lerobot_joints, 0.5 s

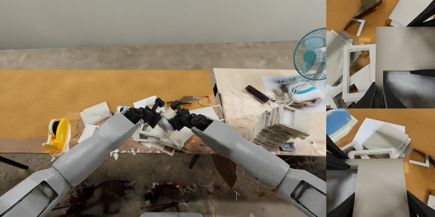R joints -25 -29 56 86 -38 -29 -1, 605 11 140, 56 52 -65, 68 -73 1, 60. L joints 24 36 -50 -87 32 36 13, 605 86 141, 45 -49 -75, -73 -68 1, 9. Torso joints -37. Base. Head 0 56. Camera 159 61 887, 56 0 -83, 0 -100 0
{"right_j1.pos": -24.6, "right_j2.pos": -29.4, "right_j3.pos": 55.9, "right_j4.pos": 85.6, "right_j5.pos": -37.5, "right_j6.pos": -29.1, "right_j7.pos": -1.4, "right_grip.pos": 67, "left_j1.pos": 23.5, "left_j2.pos": 36.2, "left_j3.pos": -49.5, "left_j4.pos": -86.8, "left_j5.pos": 31.9, "left_j6.pos": 36.4, "left_j7.pos": 13.4, "left_grip.pos": 10, "t1.pos": -36.9, "forward.pos": 0.0, "left.pos": 0.0, "turn_left.pos": 0.0, "pan.pos": 0.0, "tilt.pos": 56.1}

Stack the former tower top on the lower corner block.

{"right_j1.pos": -24.6, "right_j2.pos": -29.2, "right_j3.pos": 55.7, "right_j4.pos": 85.6, "right_j5.pos": -38.0, "right_j6.pos": -29.1, "right_j7.pos": -0.5, "right_grip.pos": 95, "left_j1.pos": 23.7, "left_j2.pos": 36.2, "left_j3.pos": -49.7, "left_j4.pos": -86.5, "left_j5.pos": 31.7, "left_j6.pos": 36.6, "left_j7.pos": 12.9, "left_grip.pos": 0, "t1.pos": -36.9, "forward.pos": -0.1, "left.pos": 0.0, "turn_left.pos": 0.0, "pan.pos": 0.0, "tilt.pos": 56.1}
